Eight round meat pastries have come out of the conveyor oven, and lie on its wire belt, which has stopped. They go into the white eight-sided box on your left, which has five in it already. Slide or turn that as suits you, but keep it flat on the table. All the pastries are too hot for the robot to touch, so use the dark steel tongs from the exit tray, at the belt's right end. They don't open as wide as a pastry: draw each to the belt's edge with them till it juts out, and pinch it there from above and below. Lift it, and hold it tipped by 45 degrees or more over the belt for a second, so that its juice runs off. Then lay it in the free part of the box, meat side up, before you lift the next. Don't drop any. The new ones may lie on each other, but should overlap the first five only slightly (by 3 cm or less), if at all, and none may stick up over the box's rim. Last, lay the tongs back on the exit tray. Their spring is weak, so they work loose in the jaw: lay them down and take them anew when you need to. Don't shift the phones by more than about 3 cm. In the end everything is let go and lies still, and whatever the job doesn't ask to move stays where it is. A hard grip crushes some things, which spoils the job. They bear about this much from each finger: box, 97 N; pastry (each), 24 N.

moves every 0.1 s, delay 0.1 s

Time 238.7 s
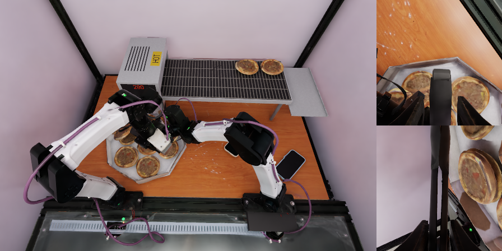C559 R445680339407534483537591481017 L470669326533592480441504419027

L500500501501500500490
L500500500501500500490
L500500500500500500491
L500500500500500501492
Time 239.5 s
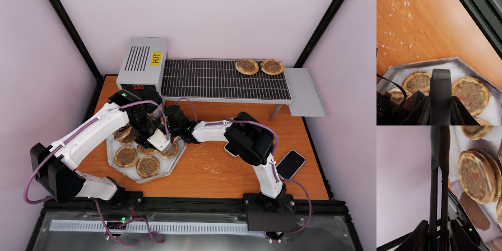C559 R445681339408534483537591481017 L470669326533592480441504419017

R496510500 L497512501
R495515499 L496516500
R496518498501500501514 L497519499500500500500
R497518497500500501510 L498518498
R500516497500500501520 L501515497
R501513498501500502511 L503513497500499501500
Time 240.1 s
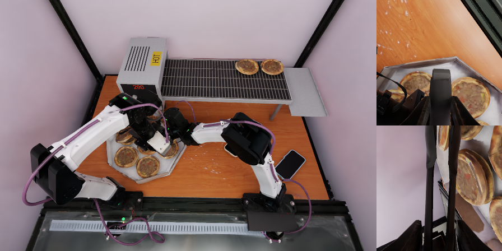C559 R445685338408535483538590480029 L469672325533592480441504419017

R506507495501500502509 L507509492
R509503491 L511506489
R513497488 L515502484
R516493486 L517498483
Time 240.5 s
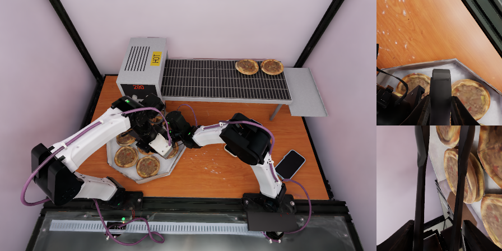C559 R447687336408535482538591481039 L471674323531593481441503419017

R513493491 L513497487
R511492493 L511496489499497499500
R510492495500502500500 L509496491499497500500
R511492495 L509495490499497500500
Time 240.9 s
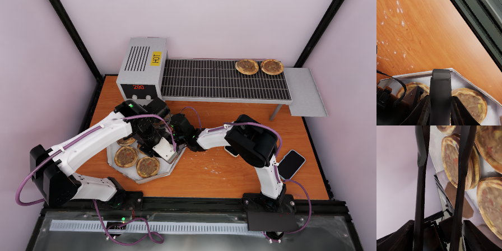C559 R451686332408535481538591481039 L474673319532593480441503419017

R509491496 L507495492499497500500
R507485499500502501495 L507491494499497500500
R506480501500502501495 L508488495500498500500
R505482503500502501490 L506490496
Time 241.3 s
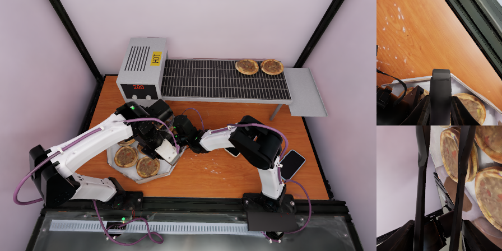C559 R453685330408535482538591481038 L477671317532593481441504419017

R504487503500502500490 L505494497
R503493503500502500492 L503498498
R503496503 L502500498
R503497503 L502500499
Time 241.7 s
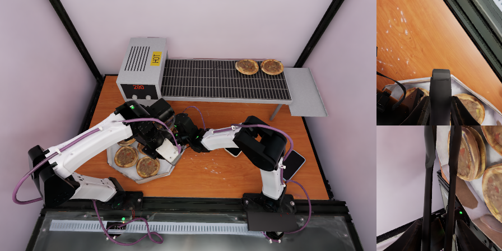C559 R453682330408534482537591482027 L478669317533593481441504419017

R503497503 L502500499
R503497503
R502498502
R501499501
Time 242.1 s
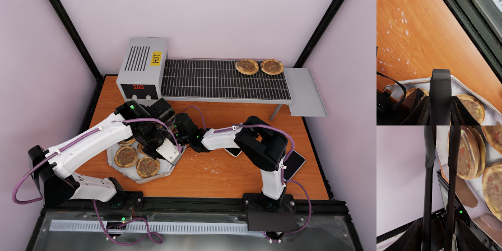C559 R454681330408534482538591482027 L478669316533593481442504419017

hold
hold
hold
hold
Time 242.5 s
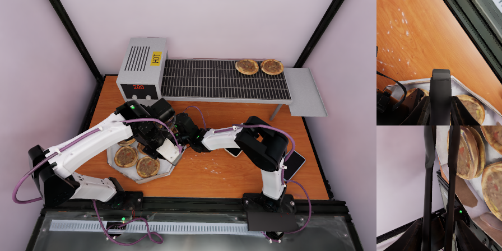C559 R454681330408535482538591482027 L478669316533593481442504419017

hold
R500498501
R500498501
R499498500
R499498501
R499498501500500501481 L499500499499500500490
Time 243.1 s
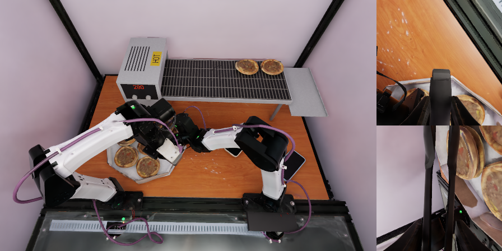C559 R454681330408535482538591481027 L478669317533593481442504419017

R499498501500500501481
R500500500500500500488
R500503500499500499494
R500503500499500499494
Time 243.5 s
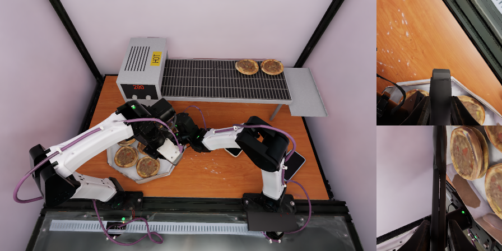C559 R454680330407534483537591482014 L479669316533592481442504419017

R500503500499500499494
R500503500 L496496499500500501514
R500503500 L493492498499500501507
R501502500 L488478497501498501526
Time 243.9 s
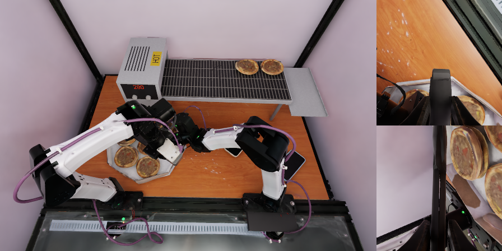C559 R454680330407534483537591482014 L478669316532592480442503419022

R501500500 L485464498505496499517
L485465498505495498513
R502495500 L482462496508493497507
R504491501499499499490 L480462495510492497506
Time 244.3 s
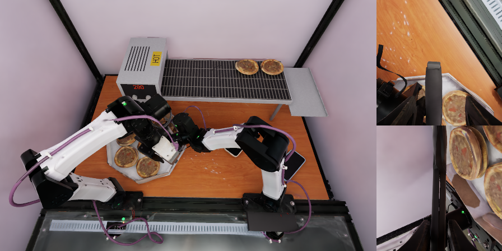C559 R454680330408534483537591481014 L476661315534592482444505417045

R504488502 L482465496510493498500
R513477508498500501490 L486473496509494499500
R520467513497500502490 L489485495507494501500
R520466513497500503490 L492494496505495503500
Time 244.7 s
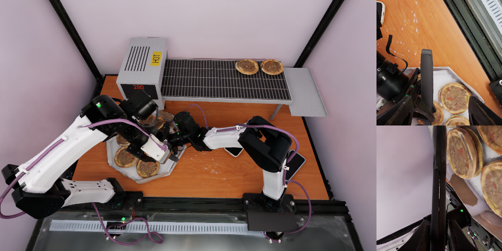C559 R456679332408536484539590479014 L471651312538592491450512414049

R523464514497500503490 L494498497505496503500
R524466511496499503490 L495500498505496503500
R526468511494499502490 L496501497505496503500
R528466513495500502490 L495503497505496503500
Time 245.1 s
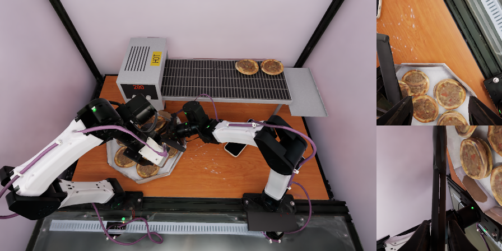C559 R463669338406533487535591476014 L469650310535593494452512413049

R528464514495500503490 L494505497504495503500
R527464513495500503490 L494507497504495504500
R528464514495500503490 L494508497504495504500
R529464514495501503490 L494509497504496504500
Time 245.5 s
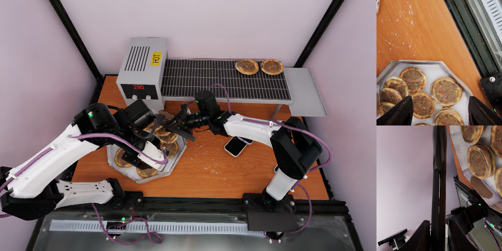C559 R473660345405530490532590471014 L468651307533594496455512412049

R529465513495501503490 L493509498504495504500
R530465514496502503490 L493509498505495504500
R529466515496502502490 L493508498505495504500
R529468516496503502490 L494508498505495504500
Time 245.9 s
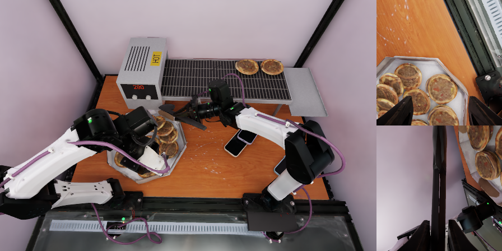C559 R482651352404528496527590467014 L466652305530595498457512411049

R529470518495504502490 L493508500505494503500
R530473519495505502490 L493509500505494503500
R529474519495505502490 L493509500506494503500
R529475522495506501490 L494508500506495502500
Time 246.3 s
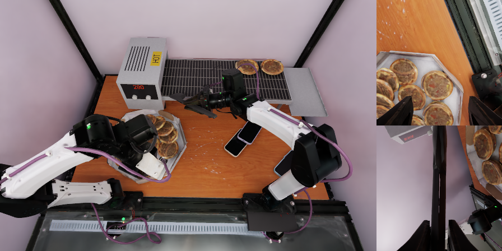C559 R492643360404526504523590462014 L464654303527596501460513409049

R529475522495506501490 L494508501506495502500
R529476522495506501490 L494508502506494502500
R529480524494507501490 L494508502507494502500
R529484526493507501490 L495508502507494502500
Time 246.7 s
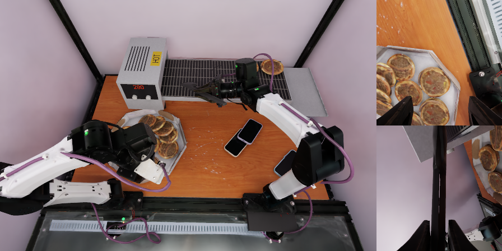C559 R502636369404526514518589458014 L462655301525597505463514408049

R528487527493507501490 L494508503507494501500
R528492530492508501490 L494507504507493501500
R527499532490508500490 L494507504508494500500
R527503532488508500490 L495507504508494500500
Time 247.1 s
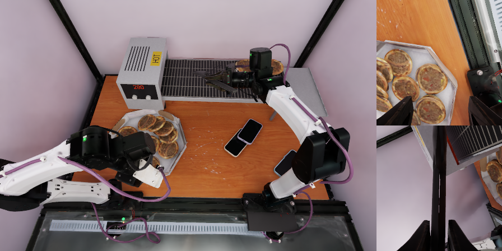C559 R512630379407525525512589455014 L460657299524597508466516407049

R528504533488508500490 L495507504508494500500
R529504534488509500490 L496507505508493499500
R529505533488509500490 L496507506508493499500
R530507534488510500490 L497507506508494499500
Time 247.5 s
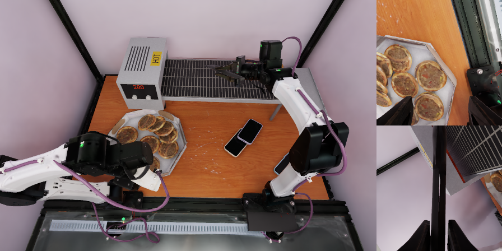C559 R522628389410527533507585448014 L459658298523596513469520407049

R531509534487510500490 L497505507508494498500
R531511534487510501490 L498505507508495498500
R532511535487510501490 L498505507507495498500
R533512534487511501490 L499505506507496498500
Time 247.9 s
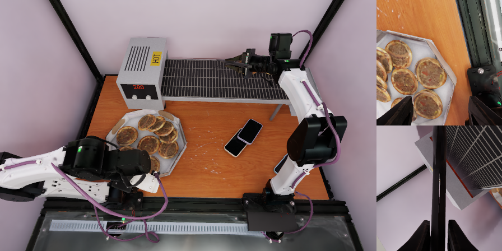C559 R532628399414530541500581442014 L457660297523596517473523407049

R533512533488510501490 L500504506507496498500
R534512532488511501490 L500504506506497499500
R534513532488510502490 L501503507506497499500
R534514532488510502490 L501503508505498499500
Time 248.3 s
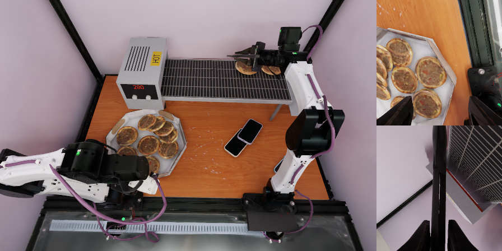C559 R543628410419532549492577437014 L456660297524595520475526407049

R535515532489510502490 L502502507505499499500
R535516530489510502490 L502502507505500499500
R532515526490509502490 L502502507505500499500
R525514520491507502490 L503501506504500499500
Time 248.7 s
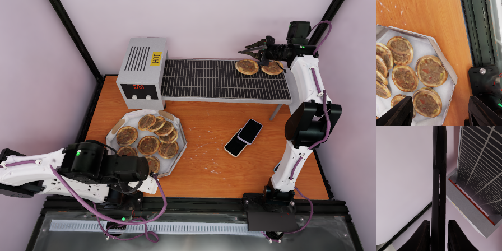C559 R555629419425535556484573433014 L456661297523595521476527407049

R520513516493506502490 L504500504503500498500
R516513513493505502490 L505499502
R514512513494504502490 L504499501
R513511513495503502490 L503499500
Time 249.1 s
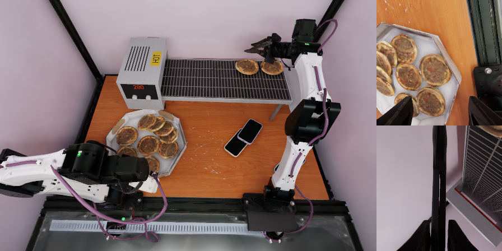C559 R561630424428536560479571432014 L456661299524594524476530408049

R512512511495503502490 L502499499
R510512509495502502490
R509512509495502501490
R509511509496502501490
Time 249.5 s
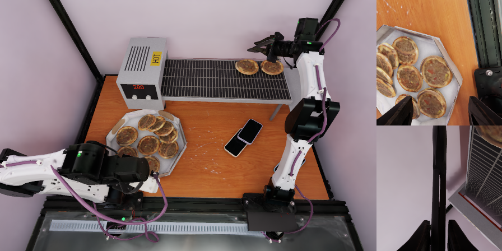C559 R564630426430536561477570432014 L457661299525594525476530408049

R509512509496502501490
R507513507496501502490
R505512506496501502490
R503511505496500501490
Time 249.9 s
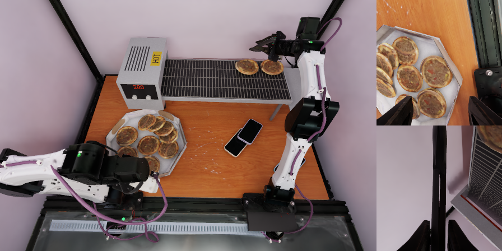C559 R566631428431537563475569432014 L457661299525594525476530408049

R502510504497500501490
R502510504497500501490
R502511503497500501490
R502511503497499501490
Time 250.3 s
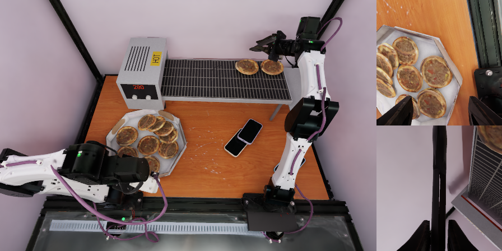C559 R567631428431537563475569432014 L457661299525594525476530408049

R501509503
R501504501
R499498498
R498493497
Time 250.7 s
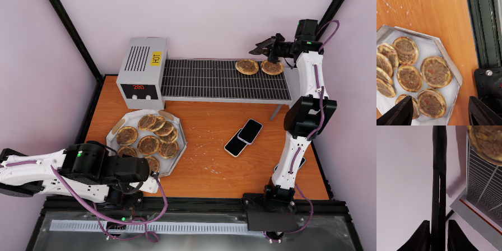C559 R568635429431539561474566429014 L457661299525594524476530408049

R498493497
R498493498
R498494498
R498494498
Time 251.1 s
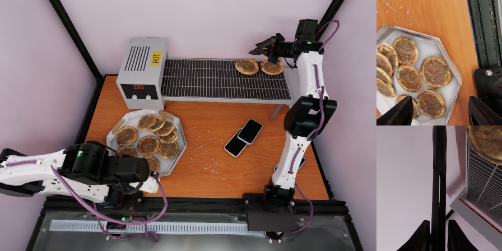C559 R568635429431539561474566429014 L457661299525594524476530408049

R499495498
R499496499
R499496499
R500502500499500500490
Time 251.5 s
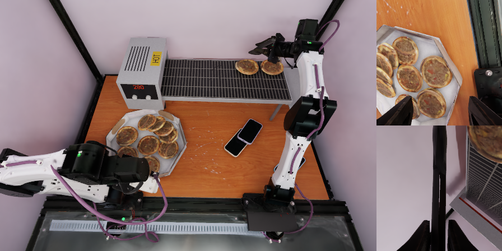C559 R567634429431538561474566429014 L457661299525594524476530408049

R500508501497500501490
R501518503495500502490
R502528505492500503490
R502533504493501503490
R501539503493501503490
R496541489493501503490 L501498501500499500500
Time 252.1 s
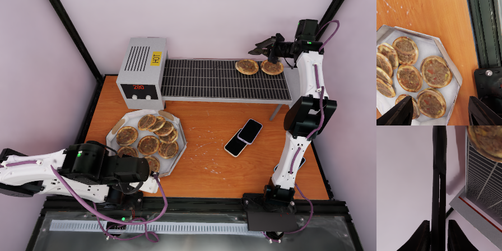C559 R567637429430538560474565428014 L457661299525594524476530408049

R491531474495501502490 L503497502500497499500
R491517472495502501490 L504497502500497499500
R487515464492503502490 L508494504500493497500
R485517462491503503490 L512492505501490495500
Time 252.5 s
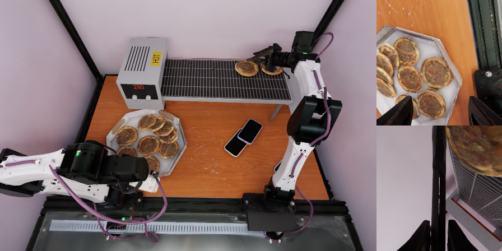C559 R566642423429537560475566429014 L457660299526593524478530407049

R484519461491503503490 L515491506501489495500
R481518456489502503490 L519489508502487493500
R478518456489502503490 L523486510503485492500
R479518459490501503490 L525485511504485491500
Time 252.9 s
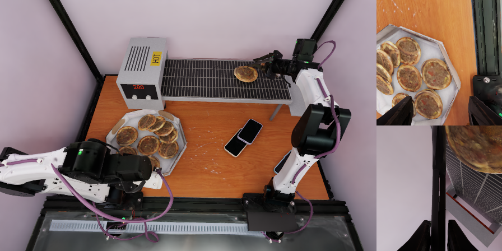C559 R564642412430537561474566430014 L460658299526593526488530405049

R477518456489501503490 L528485511504485490500
R477517456489502503490 L528485511504484489500
R479518459490502502490 L527485511504485489500
R479519457490502502490 L528484511504484488500
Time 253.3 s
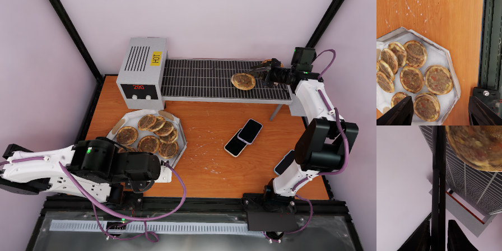C559 R558641400430537561474566429014 L467655300527591530501531405049

R479520457490502502490 L528484511504484488500
R481522460490502502490 L527485511504485488500
R482521463490502502490 L527486511504485488500
R484521467489501502490 L527486510503485488500
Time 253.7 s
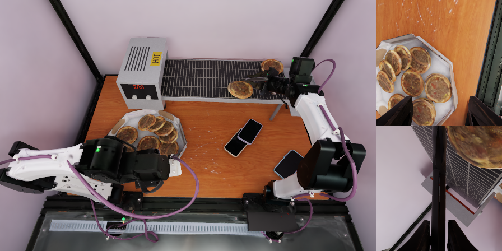C559 R553640388430537561474566429014 L473651301530589535516531406049

R488520474490502502490 L528485510503485488500
R490518479490502502490 L529485510503484487500
R492519486490502502490 L529486510504484487500
R494520491490502501490 L528486510504484487500
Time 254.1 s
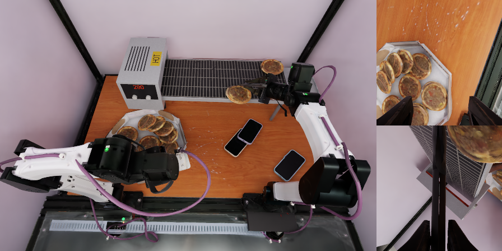C559 R550639380429537561473566429014 L480648302532586539530530409049

R496514495495502499490 L529485510504484487500
R498506497501502496490 L529485510503484486500
R498494497509504493490 L529485510503485486500
R498485497515505491490 L528486510503485486500
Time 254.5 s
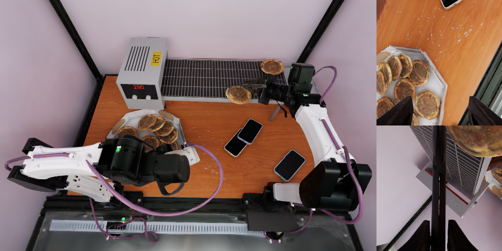C559 R549637379430536561474566430014 L487646303534583544544526414049

R494489492519509488490 L528486509503485486500
R490497488521512486490 L528486509503485486500
R486509483521514485490 L528487509503485485500
R486513482522516485490 L528487509503485485500
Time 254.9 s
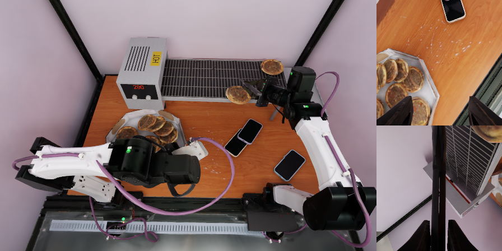C559 R545632372435531569479580444014 L495643304537580547557521420049

R490515484522518485490 L528487509503485485500
R493516485522520486490 L529486508503485485500
R497516485521522488490 L529487508503485484500
R500517484521523489490 L528487508503485484500
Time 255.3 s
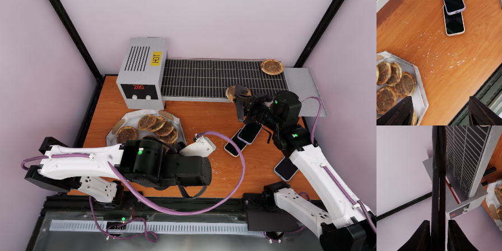C559 R537636361442525578487592462014 L502641304539576551568514428049

R501518483520522491490 L528489509503484484500
R501518483520522493490 L529490509503483484500
R502516485518521494490 L527492509503483485500
R503518489515518496490 L525501512502482486500
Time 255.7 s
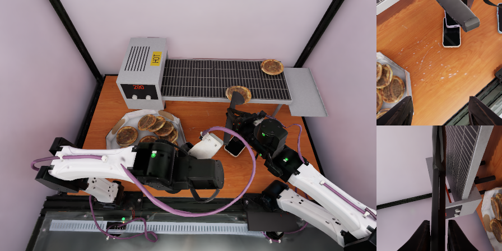C559 R530642350450515585494598479014 L510640304541572556577505437049

R505520492513516498490 L523508515502481488500
R508523497510514499490 L523518519502481490495
R508525498507512499490 L522523521503482493495
R507522500505509499490 L520523522503484494500
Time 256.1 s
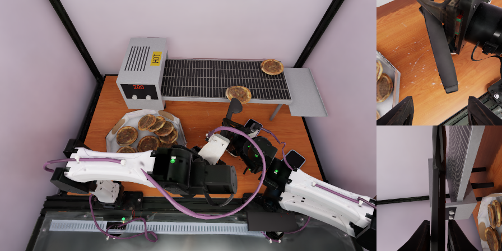C559 R528648345456507589497599490014 L516644305538571560585498448047

R507519500504508499490 L515521523503486495500
R506516501503507499490 L511518524504489496500
R505513501502506499490 L507515523505492498500
R505510502501505499490 L505514523505495499500
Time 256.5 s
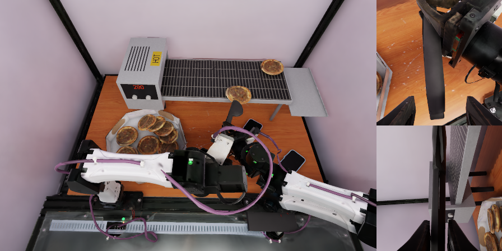C559 R528651345458504591497600494014 L521650308535570562590494457045

R506510502500505499490 L504513521505496500500
R506513501499504498490 L503513520505497501500
R505514502499504498490 L502511518505497502495
R505512501499504498490 L500512517505498503495
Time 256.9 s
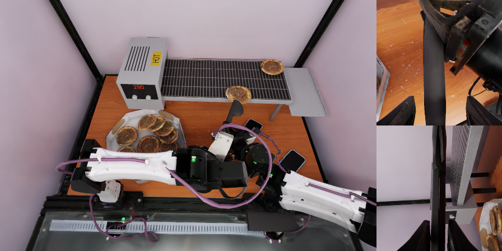C559 R529651345459503591496600496014 L522652311534569563591492459044

R503508501500503499490 L499513517505498504500
R501502500 L498513516505498504500
L498510514505498503500
L499508512504498503500
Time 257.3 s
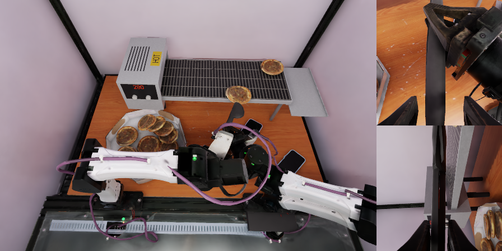C559 R530655345462504593498600495014 L523653313533569564591493460040

L498508511504498503500
L498507511504498503500
L498507512504498503500
L498506510504498503500
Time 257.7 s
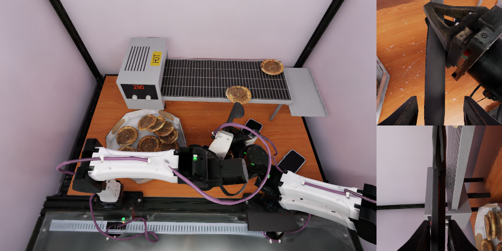C559 R530655345463504593498600495014 L523654314533569564592493460040

L499504508504499502500
L500501504503500501500
hold
L500498500
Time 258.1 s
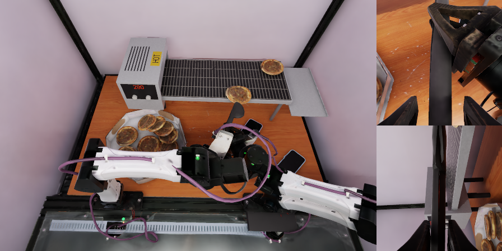C559 R530655345463504593498600495014 L522656316531568567592497461040

hold
hold
hold
R500501500499499499505 L499499499499500500495
L499499499499500500495
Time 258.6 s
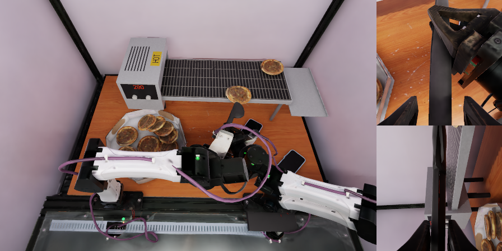C559 R530655345463504593498600495014 L522656316531567567592497461040

L499499499499500500490
L499499499499500500490
L499499499499500500490
L499499499499500500490
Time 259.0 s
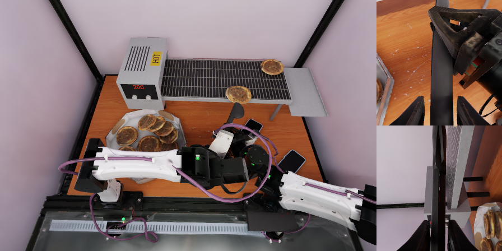C559 R530655345462505592499600495014 L522656316531567567592497461027

L499499499499500500490
R500498501 L499499499499500500490
R500497501 L499499500500500500491
R500497501 L499499500500500500495
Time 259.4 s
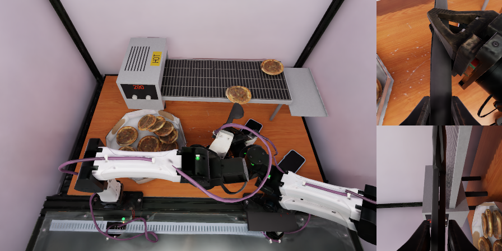C559 R529655345462505592500600494014 L523656316531567567592497461018

R500497501 L499499500500500500495
R500498501501501501514 L499499500500500500495
R501499501501500502509 L499499499500500500505
R502500502501500502540
